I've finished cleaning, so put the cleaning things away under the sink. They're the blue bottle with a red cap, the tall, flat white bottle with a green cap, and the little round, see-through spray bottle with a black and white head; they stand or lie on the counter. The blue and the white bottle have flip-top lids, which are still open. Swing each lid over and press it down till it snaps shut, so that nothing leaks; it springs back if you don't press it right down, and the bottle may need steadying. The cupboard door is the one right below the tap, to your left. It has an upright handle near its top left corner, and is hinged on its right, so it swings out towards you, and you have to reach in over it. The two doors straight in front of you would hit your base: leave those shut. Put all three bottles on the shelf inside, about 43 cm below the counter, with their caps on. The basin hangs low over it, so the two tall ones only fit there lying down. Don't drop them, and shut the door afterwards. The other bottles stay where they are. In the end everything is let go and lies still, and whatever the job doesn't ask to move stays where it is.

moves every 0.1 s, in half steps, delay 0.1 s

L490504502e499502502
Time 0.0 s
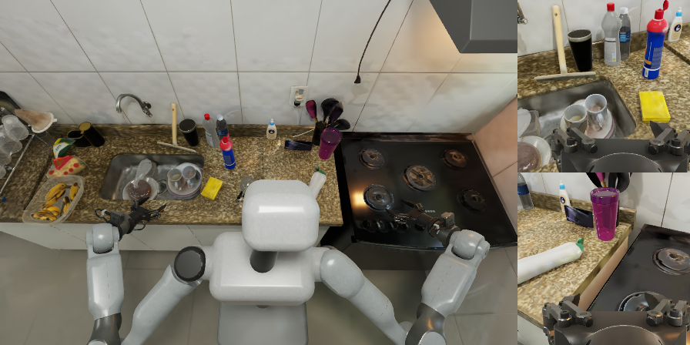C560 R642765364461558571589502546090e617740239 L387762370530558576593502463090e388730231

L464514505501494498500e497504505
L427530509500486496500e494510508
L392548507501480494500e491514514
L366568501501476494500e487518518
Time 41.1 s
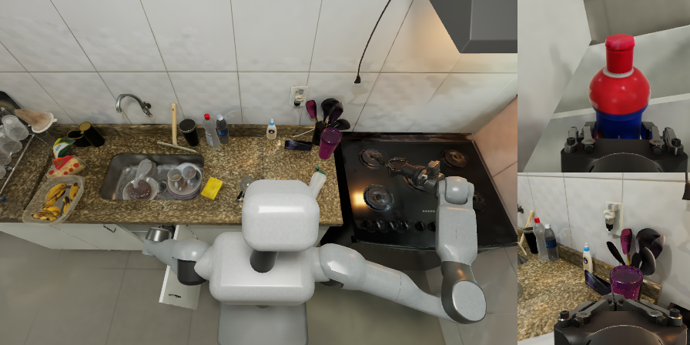C560 R618732404443542570578500563000e635705262 L369916387509592538402501520057e389769324

hold
hold
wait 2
L500500500500500500533
L500500500500500500533
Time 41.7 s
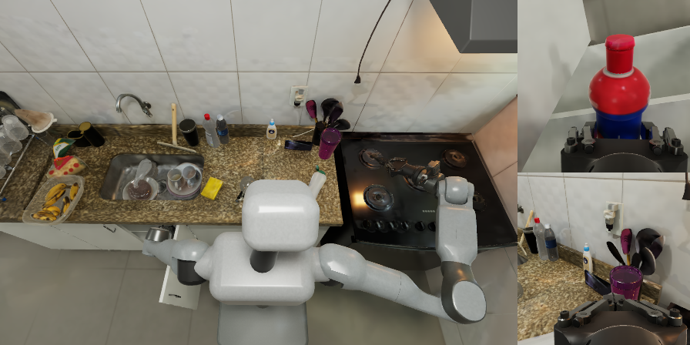C560 R618732404443542570578500563000e635705262 L369916387509592538402501520059e389769324

L500500500500500500528
L503500499500500500510
hold
hold
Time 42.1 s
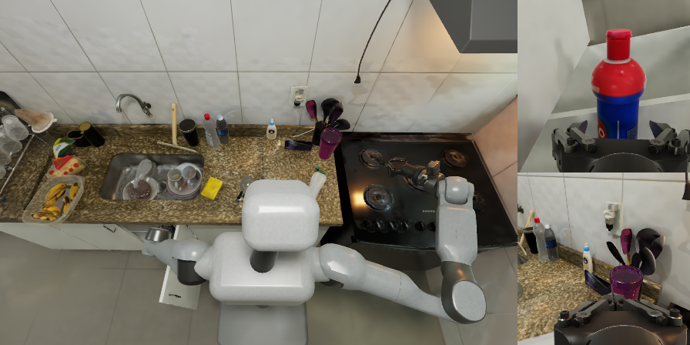C560 R618732404443542570578500563000e635705262 L368915387509592538402501520089e389769324

hold
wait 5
L487510445e485496477
L465516338499502502500e454482435
L457516296495500502500e446474423
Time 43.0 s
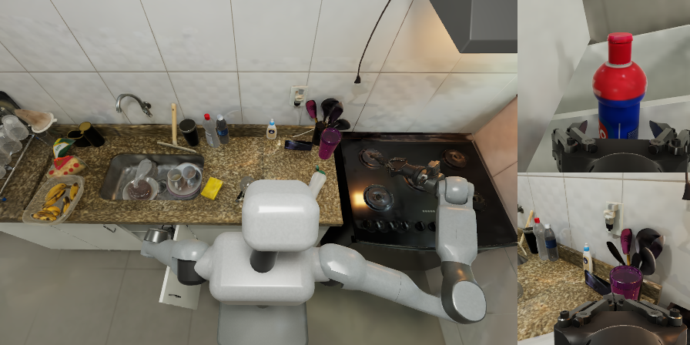C560 R618732404443542570578500563000e635705262 L367916381509591540402500520089e387769322

L482510373492500498500e470484456
L508504475
L508500506
hold
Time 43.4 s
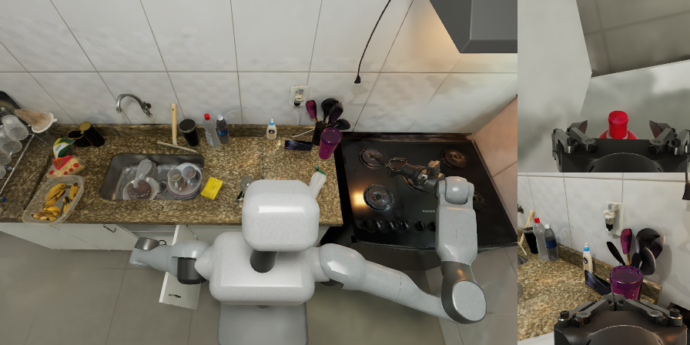C560 R618732404443542570578500563000e635705262 L363917360509592537402501520089e381766313

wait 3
L500500496
L499500493
L498500495500500500460
L497500496500500500460
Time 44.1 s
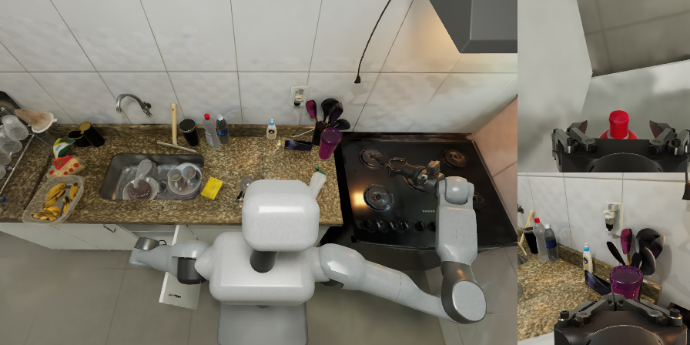C560 R618732404443542570578500563000e635705262 L363917359509592537402501520084e381766313

L499500497502500501460
L498500499502500501460
L499502497500500500460
L501500498500500500466
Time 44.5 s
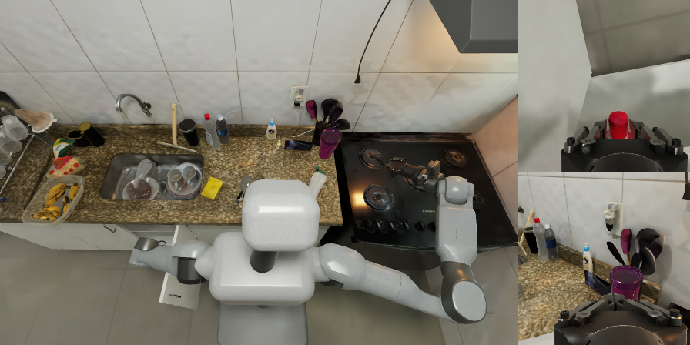C560 R618732404443542570578500563000e635705262 L363917359509592538402501520031e381766313

L499500497499500502474
L501500498500500500474
L500500500500500500474
L500494509
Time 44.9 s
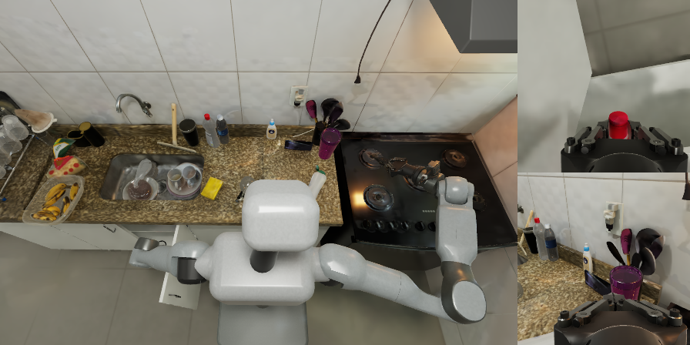C560 R618732404443542570578500563000e635705262 L363917359509592538402501520027e381765313

L502486519
L505480527
L505484522
L508492524
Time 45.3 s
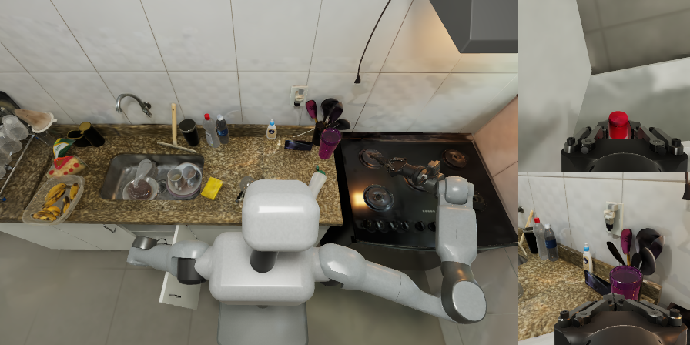C560 R618732404443542570578500563000e635705262 L363915362508592537402501520027e380763314

L508498529500502500490
L509498536
L509498536503504499490
L508498533
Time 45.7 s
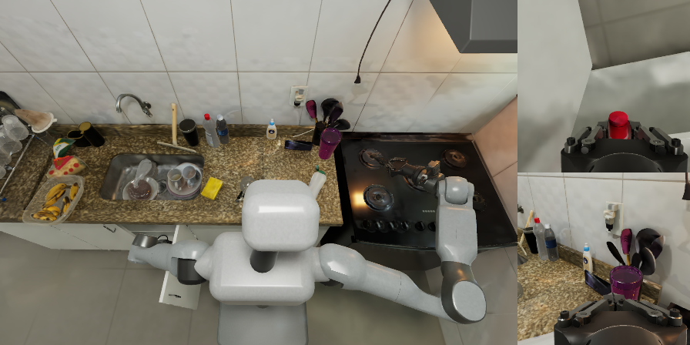C560 R618732404443542570578500563000e635705262 L365915366509592537402501521027e380763316

L506496529
L507496532502504501490
L508498533
L508498533
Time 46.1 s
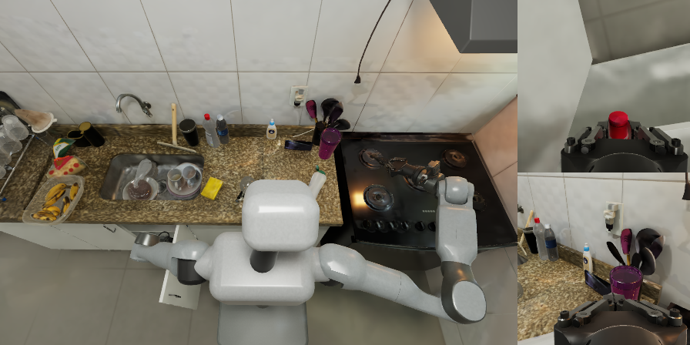C560 R618732404443542570578500563000e635705262 L366915372510592537403501523027e382764318

L507498530503502499490
L506498529503504499490
L504498529
L503496526
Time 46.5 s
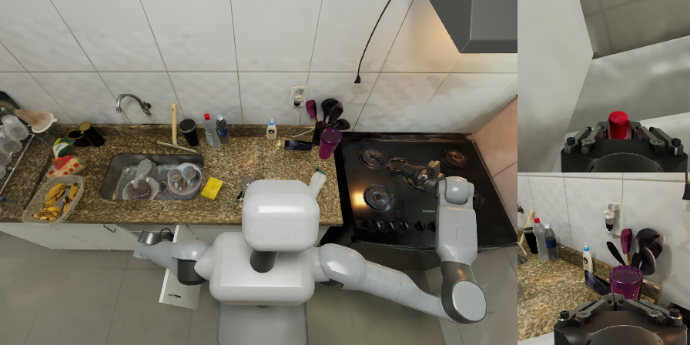C560 R618732404443542570578500563000e635705262 L368915376511592538403501525027e384766320

L503496521
L504496520500502500490
L506498521
L504498520
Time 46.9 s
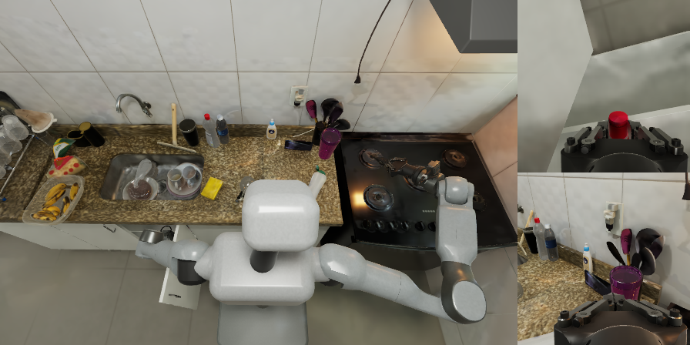C560 R618732404443542570578500563000e635705262 L369915380511592537403501526027e385766322

L503498517502502501490
L503498517
L504498515
L504498515
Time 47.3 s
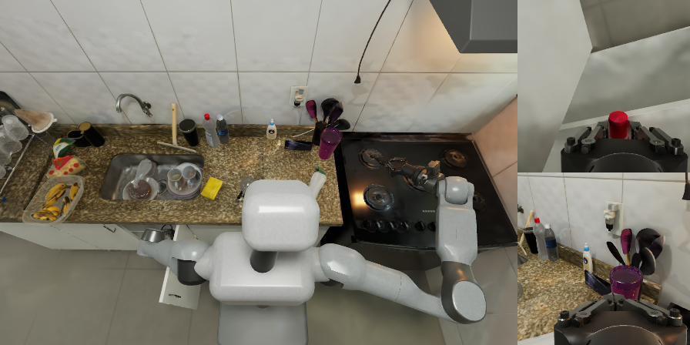C560 R618732404443542570578500563000e635705262 L369915382511592538404501527027e386767323

L502496514
L504496515502502501490
L504498515
L504498515
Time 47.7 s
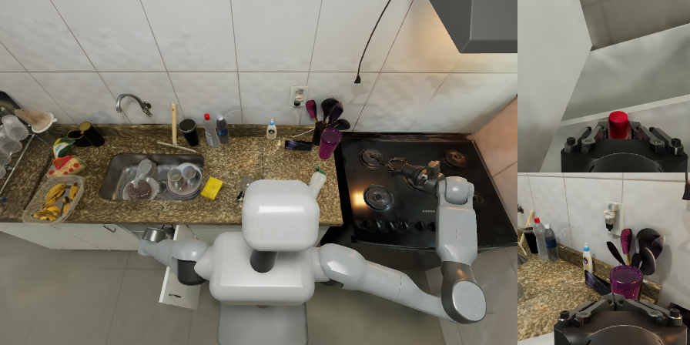C560 R618732404443542570578500563000e635705262 L370915384511592538404501527027e387767324

L503498517
L503498517501502498490
L504498515
L498496513
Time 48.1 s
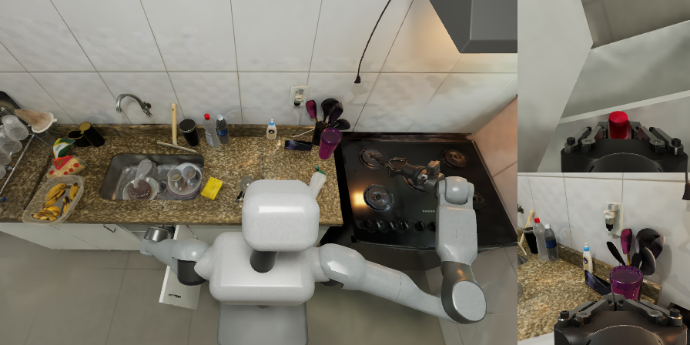C560 R618732404443542570578500563000e635705262 L371915386512592538404501528027e388768324

L500496509502500501540
L501496507502500501540
L502498505500500500540
L499498502500500500537
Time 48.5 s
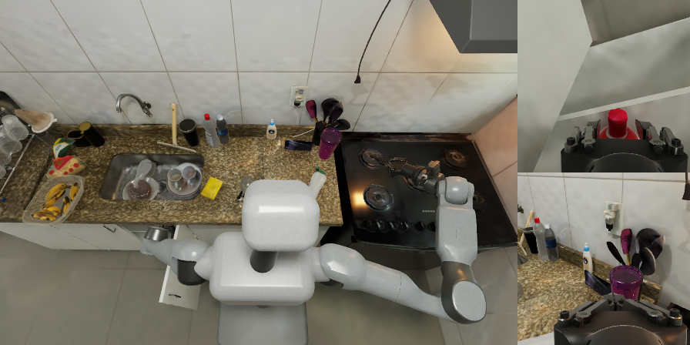C560 R618732404443542570578500563000e635705262 L371914387512592538404501528058e388768325

L498498504500500500524
L499500502500500500513
hold
hold
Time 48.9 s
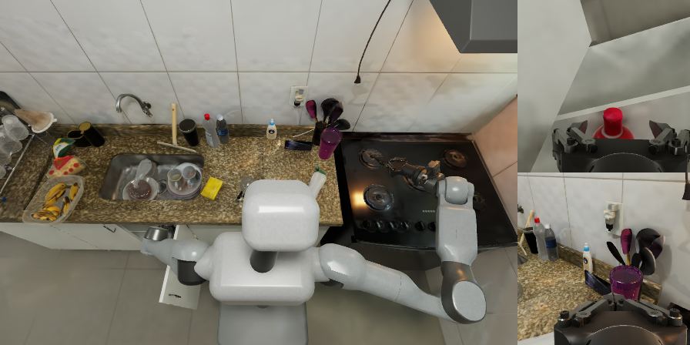C560 R618732404443542570578500563000e635705262 L370914387512592538404501528089e388768325

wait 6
L499498497e496498498
L492494489499494497500e487490494
L483486476497486492500e475480488
L474478463496478489500e464470482
